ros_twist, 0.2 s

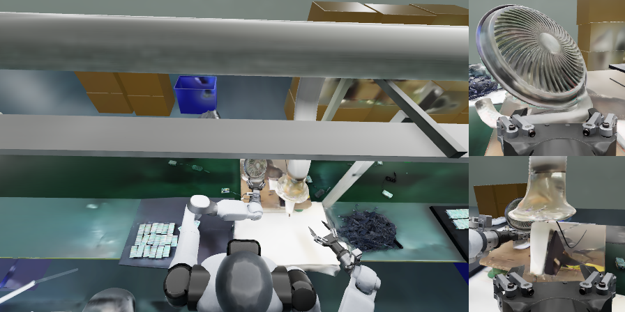R 299 -431 152, 89 38 -25, 39 -92 -4, 90. L 670 -145 52, 97 -14 -20, -14 -99 0, 86. Camera -62 37 1155, 64 -2 -77, 0 -100 2

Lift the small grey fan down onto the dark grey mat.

right_twist: {linear: {x: 0.008, y: 0.046, z: 0.000}, angular: {x: 0.11, y: 0.03, z: 0.03}}
right_gripper: {position: 0.090}
left_twist: {linear: {x: -0.052, y: 0.000, z: 0.001}, angular: {x: -0.01, y: 0.03, z: -0.26}}
left_gripper: {position: 0.047}
